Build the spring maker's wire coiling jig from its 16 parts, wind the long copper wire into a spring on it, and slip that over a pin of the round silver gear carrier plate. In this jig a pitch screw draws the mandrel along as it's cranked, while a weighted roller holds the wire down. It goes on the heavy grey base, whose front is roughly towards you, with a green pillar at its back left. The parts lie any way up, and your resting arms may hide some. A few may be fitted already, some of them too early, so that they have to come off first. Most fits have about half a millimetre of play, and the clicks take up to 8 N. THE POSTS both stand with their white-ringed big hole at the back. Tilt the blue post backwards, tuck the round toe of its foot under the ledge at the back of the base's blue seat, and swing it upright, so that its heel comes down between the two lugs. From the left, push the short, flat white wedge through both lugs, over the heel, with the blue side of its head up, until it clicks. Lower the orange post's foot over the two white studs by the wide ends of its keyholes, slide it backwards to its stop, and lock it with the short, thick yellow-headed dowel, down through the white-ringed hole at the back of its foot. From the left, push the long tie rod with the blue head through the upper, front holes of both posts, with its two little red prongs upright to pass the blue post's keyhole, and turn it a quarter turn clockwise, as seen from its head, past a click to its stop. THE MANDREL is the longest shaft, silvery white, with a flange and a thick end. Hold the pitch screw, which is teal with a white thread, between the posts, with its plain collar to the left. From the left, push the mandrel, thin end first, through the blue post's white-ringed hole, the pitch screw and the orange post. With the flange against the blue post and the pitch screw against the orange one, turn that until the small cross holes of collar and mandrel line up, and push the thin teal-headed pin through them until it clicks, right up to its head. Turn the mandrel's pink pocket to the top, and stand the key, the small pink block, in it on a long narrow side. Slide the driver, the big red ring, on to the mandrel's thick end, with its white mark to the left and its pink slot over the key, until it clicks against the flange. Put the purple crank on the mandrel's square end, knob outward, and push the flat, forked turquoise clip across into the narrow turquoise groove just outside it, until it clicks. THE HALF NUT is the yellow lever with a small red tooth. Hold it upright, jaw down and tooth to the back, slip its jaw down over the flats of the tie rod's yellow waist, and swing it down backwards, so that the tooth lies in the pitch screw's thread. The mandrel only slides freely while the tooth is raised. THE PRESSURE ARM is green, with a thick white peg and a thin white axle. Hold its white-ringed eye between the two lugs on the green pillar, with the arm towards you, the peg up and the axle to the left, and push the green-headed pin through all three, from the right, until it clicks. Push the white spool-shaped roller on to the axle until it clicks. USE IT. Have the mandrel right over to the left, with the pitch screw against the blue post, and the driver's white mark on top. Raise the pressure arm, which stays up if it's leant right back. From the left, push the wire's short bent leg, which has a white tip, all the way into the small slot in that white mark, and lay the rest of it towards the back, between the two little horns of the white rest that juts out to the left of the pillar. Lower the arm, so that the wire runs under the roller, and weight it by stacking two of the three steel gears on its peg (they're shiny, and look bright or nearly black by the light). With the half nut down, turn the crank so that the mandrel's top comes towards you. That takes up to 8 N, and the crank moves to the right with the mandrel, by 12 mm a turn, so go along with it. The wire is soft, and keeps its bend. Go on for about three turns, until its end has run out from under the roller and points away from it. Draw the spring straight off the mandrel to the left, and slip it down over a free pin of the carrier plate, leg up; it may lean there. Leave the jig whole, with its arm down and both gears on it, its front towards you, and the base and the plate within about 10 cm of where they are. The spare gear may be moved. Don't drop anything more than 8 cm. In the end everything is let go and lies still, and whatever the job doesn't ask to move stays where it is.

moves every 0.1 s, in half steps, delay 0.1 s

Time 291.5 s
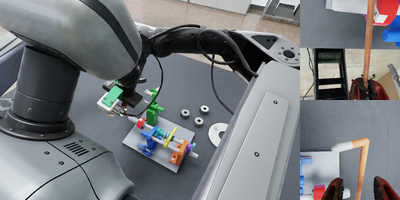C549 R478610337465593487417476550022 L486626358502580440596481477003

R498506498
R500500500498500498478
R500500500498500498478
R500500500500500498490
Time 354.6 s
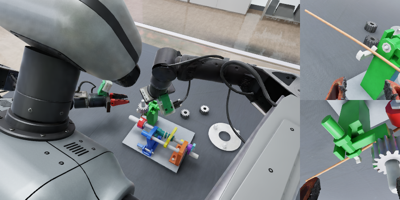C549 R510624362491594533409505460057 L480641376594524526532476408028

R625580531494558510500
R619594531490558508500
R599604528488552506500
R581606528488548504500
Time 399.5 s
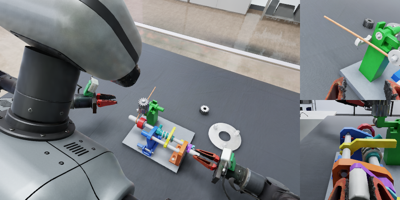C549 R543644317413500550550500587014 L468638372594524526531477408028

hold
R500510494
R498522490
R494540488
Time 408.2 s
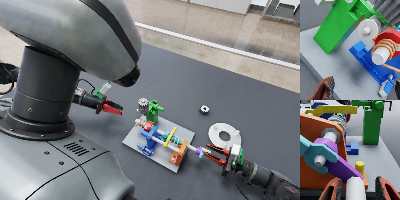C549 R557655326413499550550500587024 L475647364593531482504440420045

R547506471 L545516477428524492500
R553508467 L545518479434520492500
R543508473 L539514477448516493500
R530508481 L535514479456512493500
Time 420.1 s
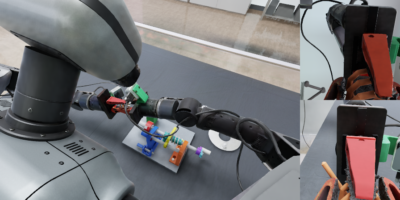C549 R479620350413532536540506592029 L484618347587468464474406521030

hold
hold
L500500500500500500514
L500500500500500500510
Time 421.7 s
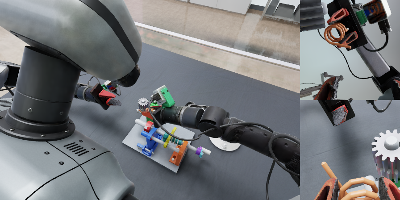C549 R501624347426545549564528571029 L474623359583469454467406504040

R662518486454564489500 L582498566575514468500
R658518486454564489500 L589494556573514468500
R648520486452566491500 L593492544573516468500
R640522487452566493500 L595490536573516468500
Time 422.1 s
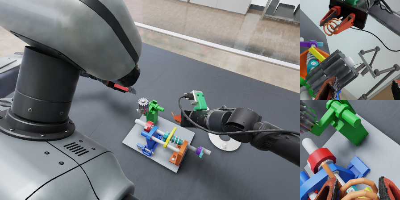C549 R534631343456570556589542518029 L488625373571484432444428459040

R628528489454562493500 L595488524573516468500
R620532491454562493500 L594486516573514468500
R610544489450562493500 L594486508573514470500
R600552490450560493500 L594486506573514470500
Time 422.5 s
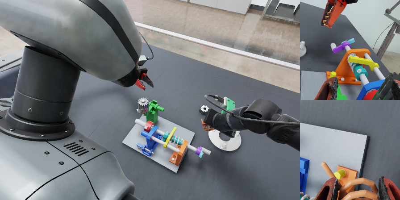C549 R560639339483590541586534462029 L505625378563507423427471438040

R582560494452556495500 L594484494573514468500
R568566496454554497500 L590484482573514468500
R542570497462544497500 L581484472569514470500
R524570499468534497500 L575482466565516472500
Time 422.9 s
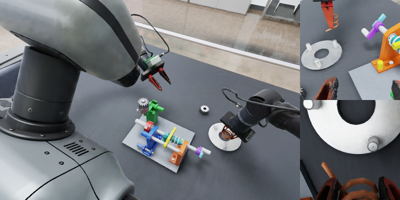C549 R579650337498599514562512422029 L522624377561534428421520442040

R506558502478522499500 L561484467553512477500
R498544504486514500500 L553486467542510481500
R492522504494506500500 L535492475530506487500
R494508502 L524492481520504490500
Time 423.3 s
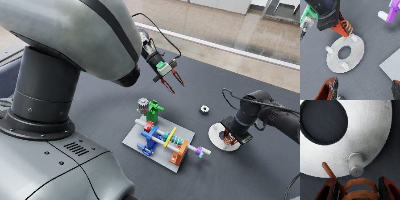C549 R581660337500600501549500413029 L533622372562549439422549460040

R496502500 L512494490508502494500
L506496496
L504498500
hold
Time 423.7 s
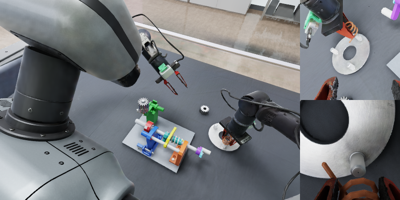C549 R581660337500600500548500413029 L535622370563551441423554465040

hold
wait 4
R500506502
R502514502500498502500
R502522502
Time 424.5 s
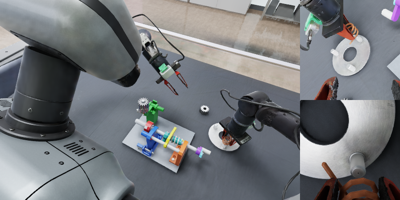C549 R581661337500600500548500412029 L535622370563550441423554465040

R500526500
R498528500
R496530502
R498530502
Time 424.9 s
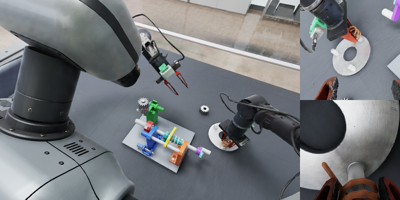C549 R582666337500600499548499412029 L535622370563550441424554465040

R496528502
R496516500
R498506500
R498504502
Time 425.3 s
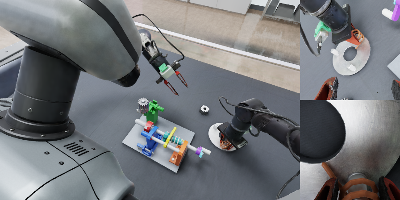C549 R581669337500600499548499412029 L535622370563550441424554465040

hold
hold
R498504502
hold
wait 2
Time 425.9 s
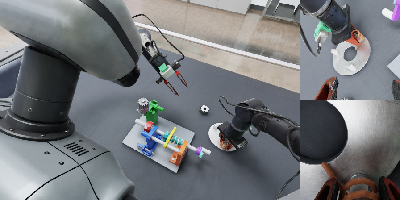C549 R581669337500600500549500413029 L535622370563550441424554465040

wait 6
R500498498 L482494502
R500492498 L466488505
R500494498500500500514 L436478504
R504494498500500500512 L414472508
R506492500500500500508 L400468508
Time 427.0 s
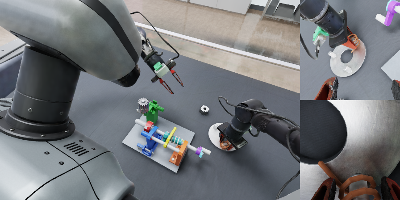C549 R581670337500600499549500413036 L528618369562550440423554465040

R508490502 L396468509
R508472502 L394468505
R506458504502502498500 L392466503500498502500
R510438504 L402468504
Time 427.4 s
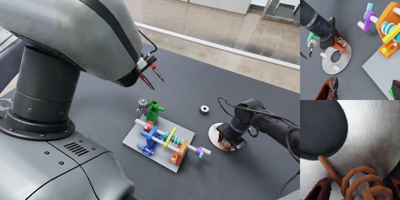C549 R580669337499600499550500413040 L510612368562550440423554465040

R516426502 L412472504
R518412502 L434482502
R518406504 L452488503
R518404506 L474494499
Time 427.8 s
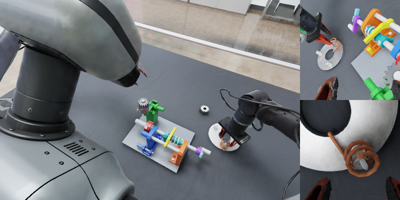C549 R579658337498600499550500413040 L496607369563550440424554464040

R518406504 L486498498
R516426504 L494500496
R516444502 L494500496
R512466500 L494502496
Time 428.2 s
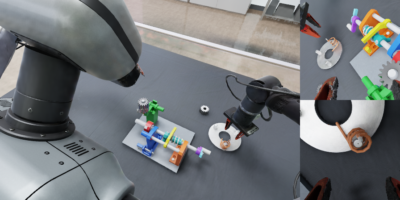C549 R580645337499600500550500413040 L494606369563550441424554464040

R512480500 L494502498
R510486498 L496502498
R510488498
R510488498
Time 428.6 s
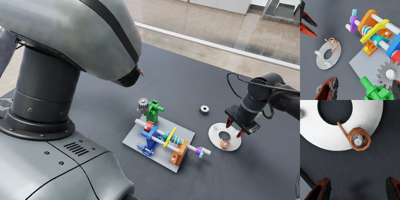C549 R580643338499600500550501413040 L494606369563550440423554465040

R510488498
R508490498
R504494498
hold
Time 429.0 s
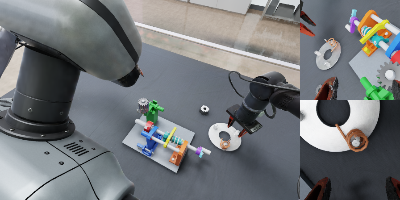C549 R581642337500600500549500413040 L494606369563550440423554465040

hold
hold
hold
hold
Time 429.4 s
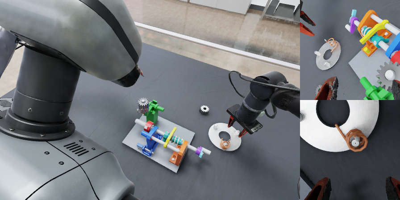C549 R582642337500600500549500413040 L494606369563550440423554465040

hold
hold
hold
hold
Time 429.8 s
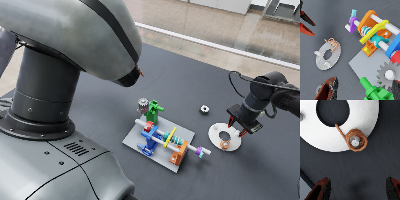C549 R581642337500600500549500413040 L494606369563550440423554465040

hold
hold
hold
hold
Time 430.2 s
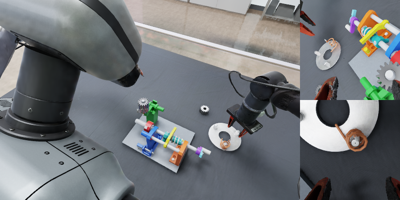C549 R581642337500600500549500413040 L494606369563550440423554465040

done
